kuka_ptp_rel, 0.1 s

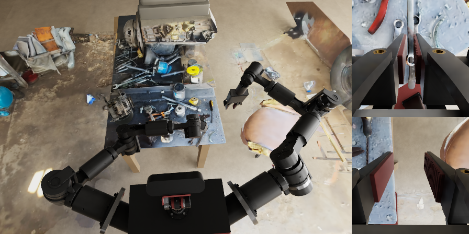R joints -45 29 63 -99 75 94 48, 544 -367 130, 21 -1 -98, 0 -100 1, 39. L joints 3 111 -27 -50 -52 80 -62, 420 -175 90, 28 -23 -93, -50 -86 6, 8. Camera -162 -6 1271, 50 -1 -87, -7 -100 -2

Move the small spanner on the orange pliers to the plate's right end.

R: GRIP(40.4)
L: PTP_REL {A1 0.03, A2 1.53, A3 3.68, A4 3.01, A5 -1.36, A6 -3.10, A7 -3.34}
L: GRIP(0.0)
